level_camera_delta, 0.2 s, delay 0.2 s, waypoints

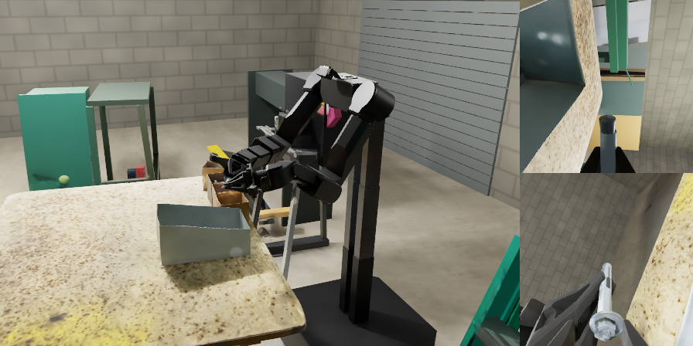R -102 573 1527, -19 0 -98, -42 91 8, 29. L -108 576 1462, -98 19 0, -19 -98 1, 8. Camera 817, 0 34 94, 100 0 0

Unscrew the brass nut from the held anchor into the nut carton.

R500504501501500500486 L500501500500500499492
